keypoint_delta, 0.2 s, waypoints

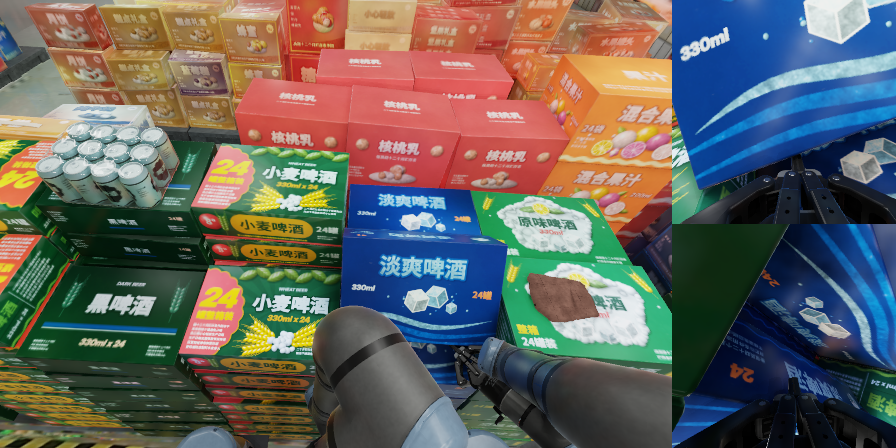R 332 869 357, -47 36 80, -69 41 -59, 0. L 129 871 369, 4 39 92, 93 33 -18, 0. Camera 1857, 2 74 67, 100 -2 0

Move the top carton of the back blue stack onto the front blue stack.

R499512497504492504497497499 L500508497499498502499498502
